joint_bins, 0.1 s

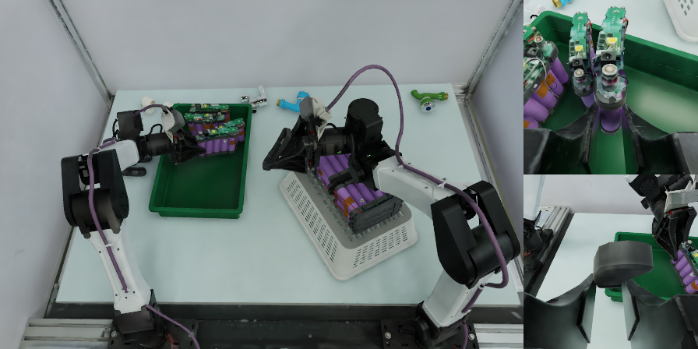R joints 25 99 64 35 -70 2, 314 23 263, -9 100 -1, 100 9 -1, 26. L joints 9 122 77 -5 71 49, 478 233 93, 37 -90 -24, -93 -38 -2, 21. Camera -177 4 963, 54 6 -84, 2 -100 -6

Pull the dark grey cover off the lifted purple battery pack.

128 128 128 128 128 128 0 128 130 127 132 128 128 0
